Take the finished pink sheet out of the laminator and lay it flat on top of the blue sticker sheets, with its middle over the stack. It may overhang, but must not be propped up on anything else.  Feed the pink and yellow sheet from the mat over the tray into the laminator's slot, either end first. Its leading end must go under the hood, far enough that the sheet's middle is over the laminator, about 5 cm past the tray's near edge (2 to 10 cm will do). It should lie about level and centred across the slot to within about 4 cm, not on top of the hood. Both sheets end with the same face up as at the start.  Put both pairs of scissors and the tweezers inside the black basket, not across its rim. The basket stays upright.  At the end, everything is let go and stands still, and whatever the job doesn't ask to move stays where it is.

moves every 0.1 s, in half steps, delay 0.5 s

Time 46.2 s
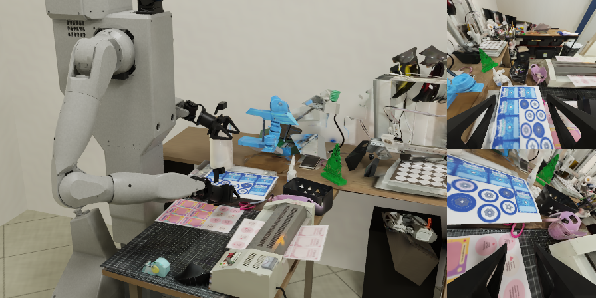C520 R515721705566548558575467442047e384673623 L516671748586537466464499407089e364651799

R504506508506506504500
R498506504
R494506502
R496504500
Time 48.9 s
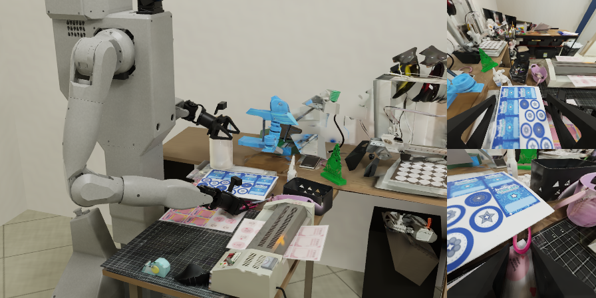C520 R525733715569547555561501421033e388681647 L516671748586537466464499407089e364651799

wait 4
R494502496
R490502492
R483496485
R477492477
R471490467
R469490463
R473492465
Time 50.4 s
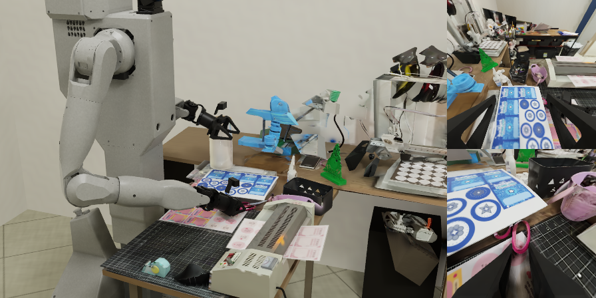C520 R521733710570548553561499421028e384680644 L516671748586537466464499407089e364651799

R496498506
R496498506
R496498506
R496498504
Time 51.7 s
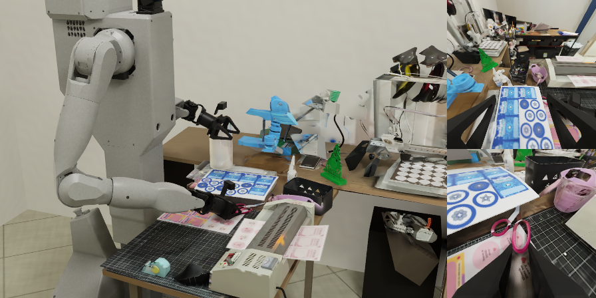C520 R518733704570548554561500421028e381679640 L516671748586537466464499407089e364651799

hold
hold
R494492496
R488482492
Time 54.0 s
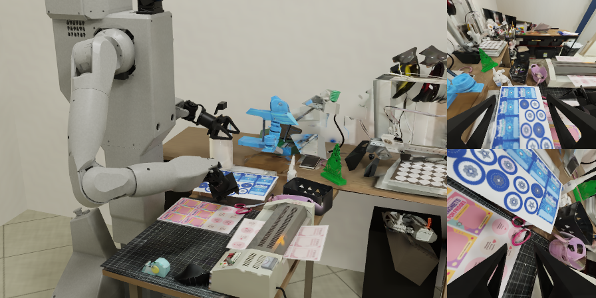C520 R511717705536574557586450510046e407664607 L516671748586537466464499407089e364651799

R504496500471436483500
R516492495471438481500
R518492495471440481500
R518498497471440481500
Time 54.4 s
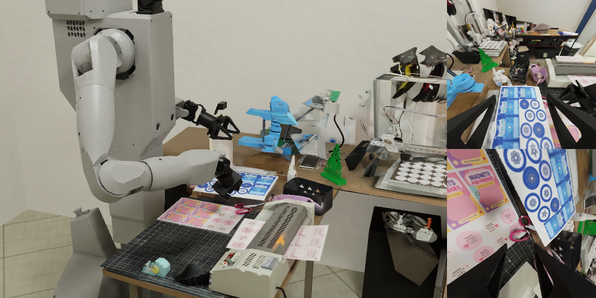C520 R512716703522583552564448557046e420658602 L516671748586537466464499407089e364651799

R514508501473440483500
R514518501473442485500
R516522501473442483500
R518528505475444483500e576462513
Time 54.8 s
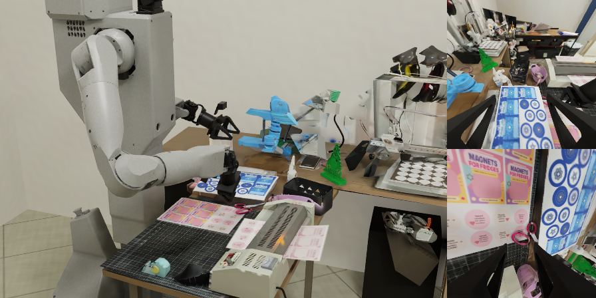C520 R510717703510591541525458587046e431654601 L516671748586537466464499407089e364651799

R516534507475446485500e580458513
R522530501477450487500e575458515
R534516497479460485500
R526504501488476490500
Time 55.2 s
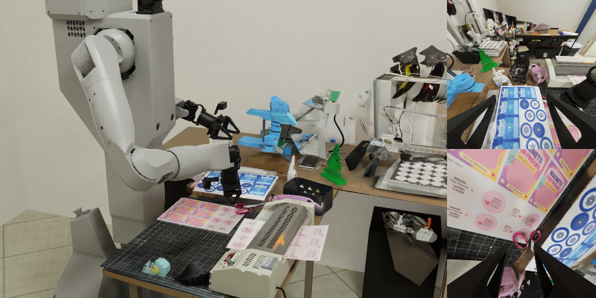C520 R511721702506597525482476595046e442650603 L516671748586537466464499407089e364651799

R514506501492484494500
R504504500496492498500e520486503
R504502496e514488501
R510496496
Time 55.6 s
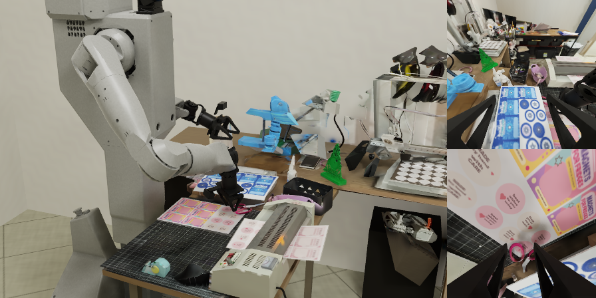C520 R511729703507599512447494585046e454645606 L516671748586537466464499407089e364651799

R516492501
R510494500
R506496500
R504498498
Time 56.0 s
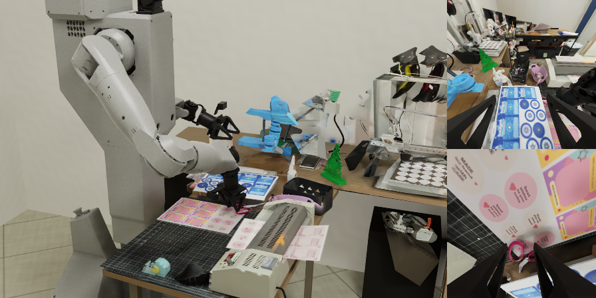C520 R512731703509599508439500579046e458643608 L516671748586537466464499407089e364651799

R504498498
hold
hold
hold
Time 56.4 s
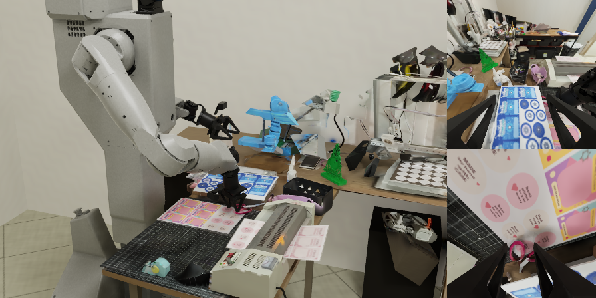C520 R513730702510599507438500579046e459642608 L516671748586537466464499407089e364651799

R504506500
R506514500
R514522505
R520524511
R517522517
R515518519
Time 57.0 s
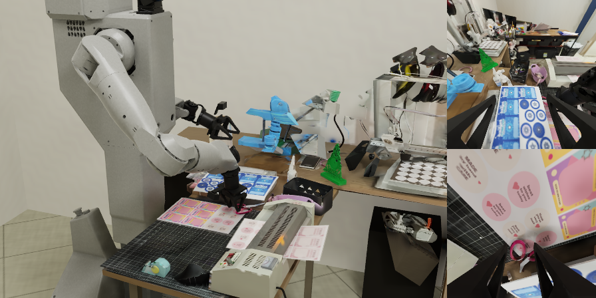C520 R513730702510599508439500579046e459642608 L516671748586537466464499407089e364651799

R508514512
R500512504
R494508502500500502479
R494506500500500502479
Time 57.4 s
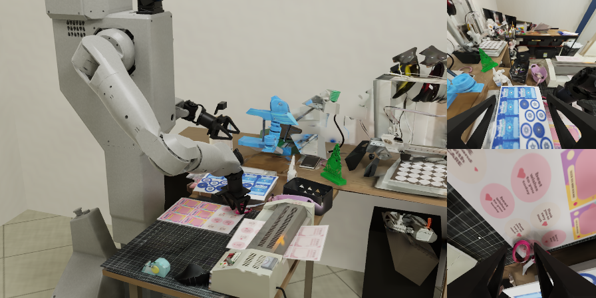C520 R517733703511599508439500579046e461642610 L516671748586537466464499407089e364651799

R496504500500500502489
R496504500500500502492
R494504500500500502492
R496504500500500500492
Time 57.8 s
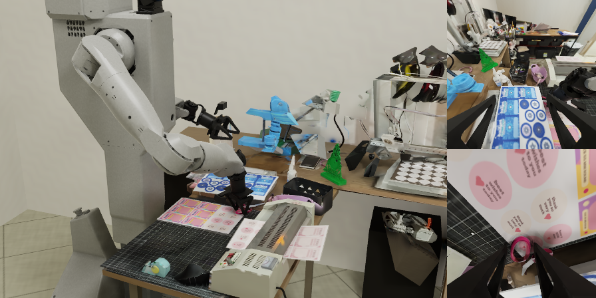C520 R519735705511599508439500579042e463643613 L516671748586537466464499407089e364651799

R496504500
R496504500
R496504500
R496504502
R496502502
R496502500
R496502500
hold
R490496494
R484490487
R463486464500510500490
R452482440500520500490
R441478428502526500490
R439476423500526500490
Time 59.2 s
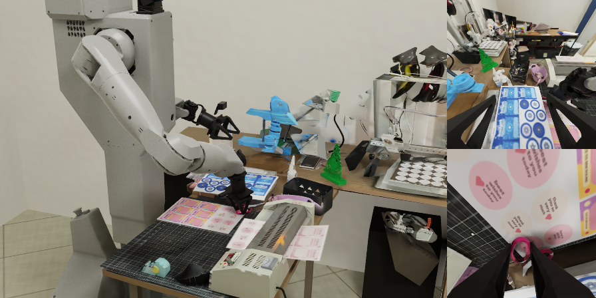C520 R519735705511599508439500579034e462643612 L516671748586537466464499407089e364651799

R456434444500516500490
R473398463500506500490
R503380482502504496490
R524376489500508494490
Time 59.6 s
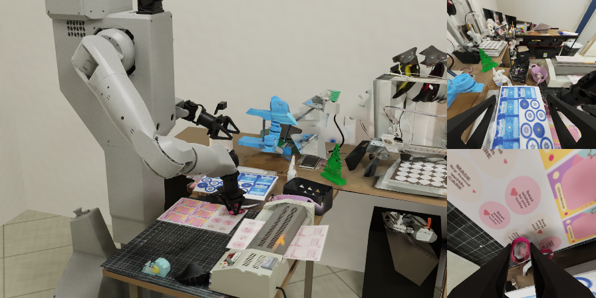C520 R511733699510599507445500584034e455643606 L516671748586537466464499407089e364651799

R558412512498522498490
R584442539498534500490
R617464569496544500490
R623470587498546502490
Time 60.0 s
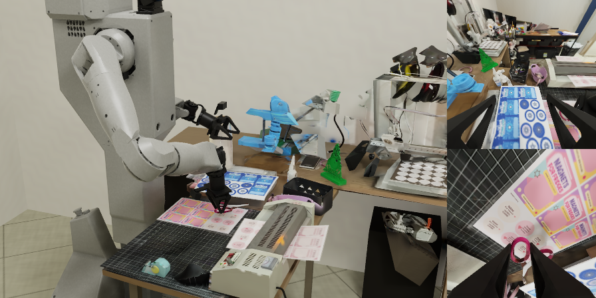C520 R499722689508599506454498589034e445640595 L516671748586537466464499407089e364651799

R632476589498552504490e599522618
R640476590496556504490e599516632
R646474598496562506490e602508644
R650474604496564508490e606496658
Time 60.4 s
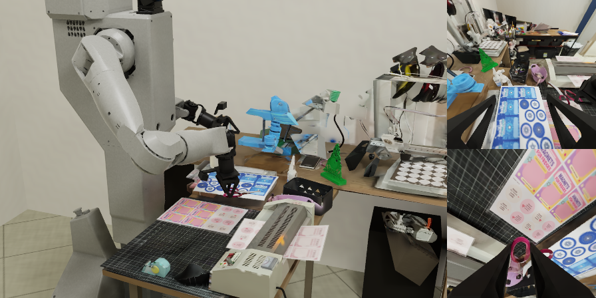C520 R510708691508600502472500596034e452636597 L516671748586537466464499407089e364651799

R658472610496568508490e607482674
R673466615496574508490e610468693
R681464619496578508490e607456713
R687464626496580508490e602442740
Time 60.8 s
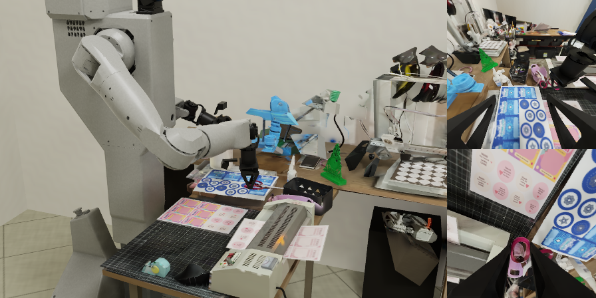C520 R530706703505600498500502600034e467639614 L516671748586537466464499407089e364651799

R666490609496570508490e583446730
R646514594496562506490e565450721
R617544571498548506490e544464696
R592568550498536504490e527478673
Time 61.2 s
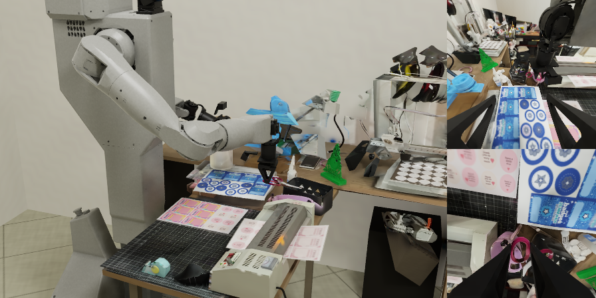C520 R547706715500600495528505596033e479639634 L516671748586537466464499407089e364651799

R565578533498526502490e512488647
R539582520498516500490e499498620
R519568515498506500490e494502590
R500552510
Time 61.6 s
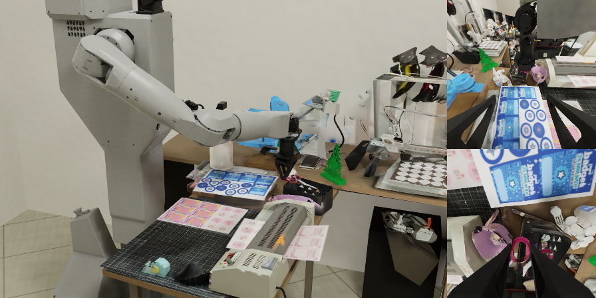C520 R564707724496600493549508587033e488635654 L516671748586537466464499407089e364651799

R500524510
R506508504
R510498498
R508494500
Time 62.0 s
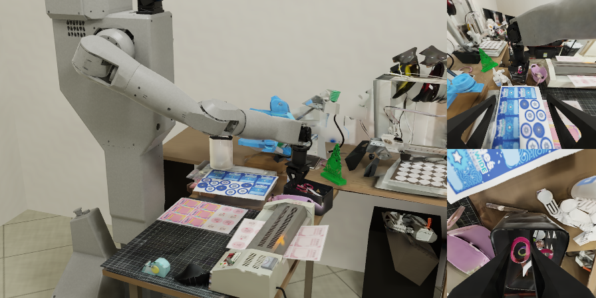C520 R575719728495600494561508579033e490633674 L516671748586537466464499407089e364651799

R508492500
R506492498
R506492498
R506494500
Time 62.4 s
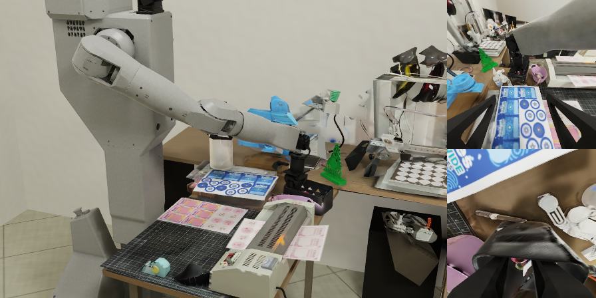C520 R574726729494600493561509579033e488635682 L516671748586537466464499407089e364651799

R504494500
R504494498
R504496500
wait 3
R500500500500500500514
R500500500500500500510
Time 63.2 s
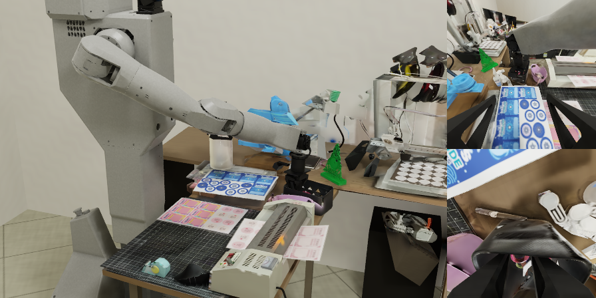C520 R574726729494600493561509579034e489634682 L516671748586537466464499407089e364651799

R500500500500500500507
hold
hold
hold
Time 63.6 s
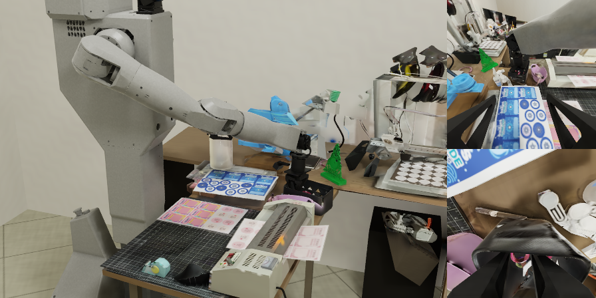C520 R574726729494600493561509579034e489634682 L516671748586537466464499407089e364651799

R500480502
R502460502
R504418502
R506388492502504498500
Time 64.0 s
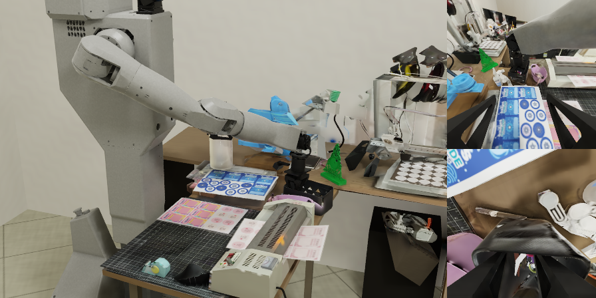C520 R574726729494600493561509579043e489634682 L516671748586537466464499407089e364651799

R481400467509510484500
R452428444511516470500
R403464414518524457495e424548253
R384486407520524455495e402558258
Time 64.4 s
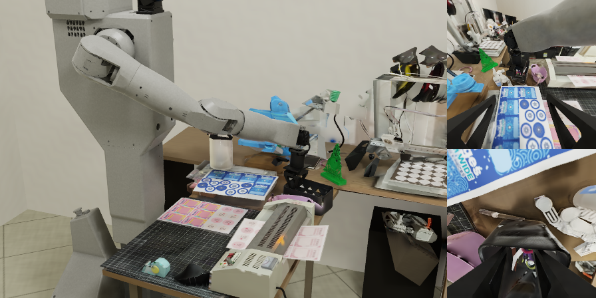C520 R574720731494600493559509580043e489634678 L516671748586537466464499407089e364651799

R374486405522526451500e385558263
R366482404524526449500e369558271
R364478404524526447500e359554282
R356480400526528445500e342554289
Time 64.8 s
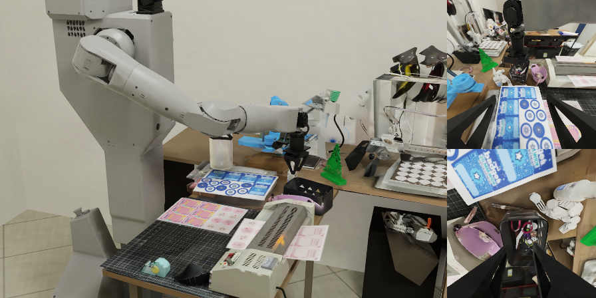C520 R573703729502600497563501577042e491632661 L516671748586537466464499407089e364651799

R358478402526528447500e336550305
R354482398526530443494e321548315
R360480402526528447494e323542333
R358484396526530445500e308540342
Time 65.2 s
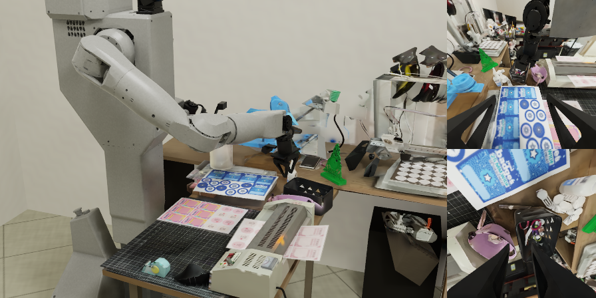C520 R564702721517598502568487572038e483637640 L516671748586537466464499407089e364651799

R366484402524528449500e315532362
R356492386528532441500e277534365
R347498370531536431500e241532371
R342510351533540425500e206532386
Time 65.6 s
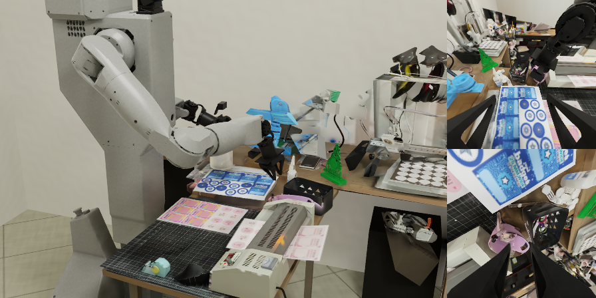C520 R553701713536593508570468564033e469642621 L516671748586537466464499407089e364651799

R335520335535544419500e180526405
R333528319538548413500e163520428
R330536303538550405500e154512454
R325542283538554397500e147510480
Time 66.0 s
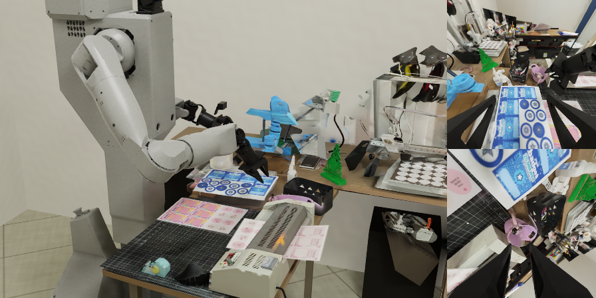C520 R541699703557581513566446552031e450647606 L516671748586537466464499407089e364651799

R313548262541560388500e143508506
R306558248541564384500e153512530
R297568230541568378500e164516554
R318580238537564385500e203522564
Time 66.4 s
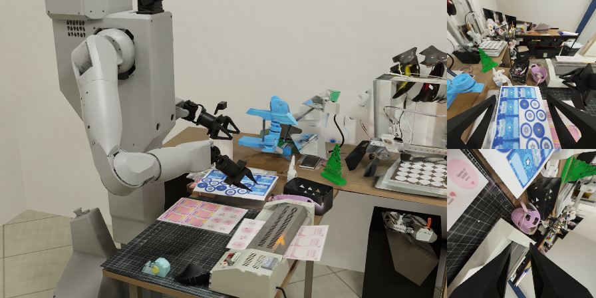C520 R531702691575565514557426536031e426652597 L516671748586537466464499407089e364651799

R340590247530562393500e241528574
R357598264526556405500e279530575
R375602285519550419500e317532577
R384598309515544433500e347528570
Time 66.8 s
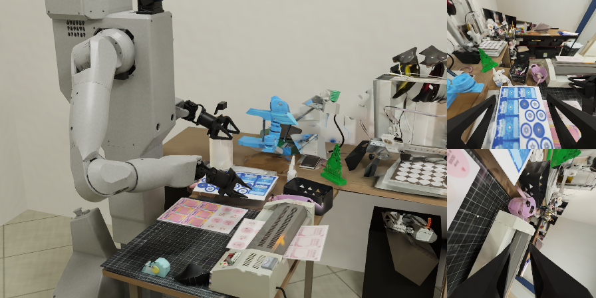C520 R527704683587547513544413521031e407656596 L516671748586537466464499407089e364651799

R396588340510538446500e377524563
R407574376506530462500e406518550
R423558419505522476500e432512537
R446544460502512492500e459506522
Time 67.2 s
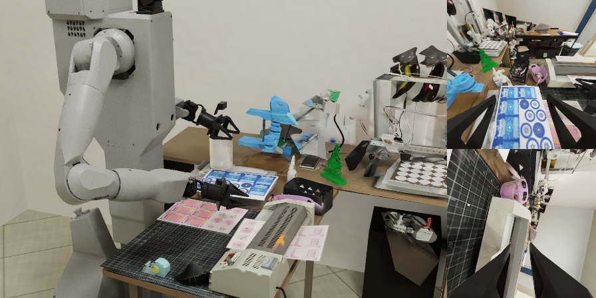C520 R525707671596526507525404507031e393659601 L516671748586537466464499407089e364651799

R474526493
R498502506
R506494500
hold
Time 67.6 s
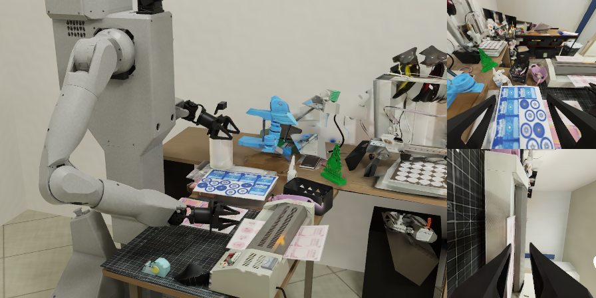C520 R516714652600501493501400501031e380662606 L516671748586537466464499407089e364651799

hold
hold
hold
hold
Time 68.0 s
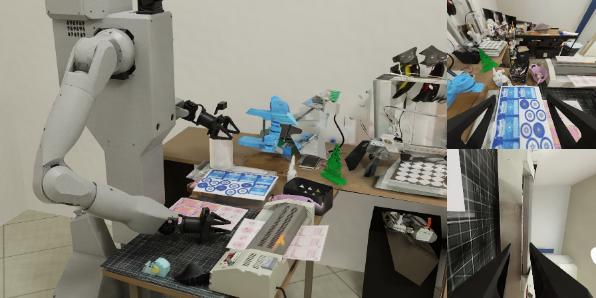C520 R510719649599501489501400500031e375662609 L516671748586537466464499407089e364651799

R494500490
R491500480
R484502461
R476504447
R474508455
R479508471e476490497
R488506490e484498505
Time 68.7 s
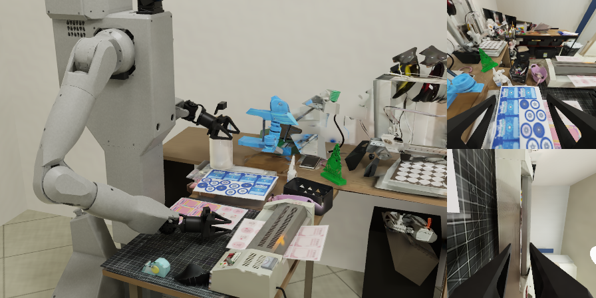C520 R511718649599500490500400500031e375662608 L516671748586537466464499407089e364651799

R492508502
R492510508
R494506504
R496504502
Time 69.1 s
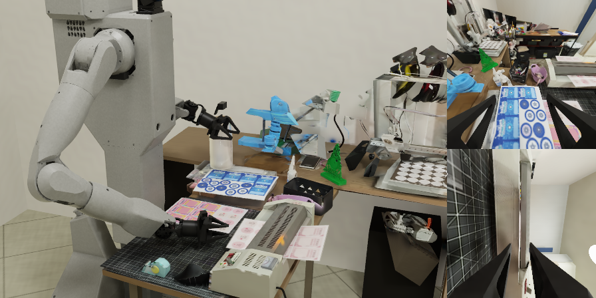C520 R508718640599499489499400501031e373659605 L516671748586537466464499407089e364651799

R496506502
R496504502
R496502500
hold
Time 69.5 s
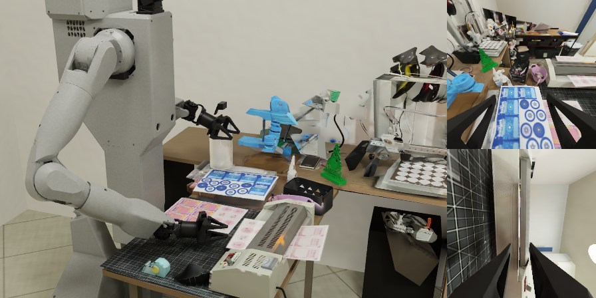C520 R508718639599499489499400501031e371659606 L516671748586537466464499407089e364651799

hold
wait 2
R508500500
R516500499
R534500495
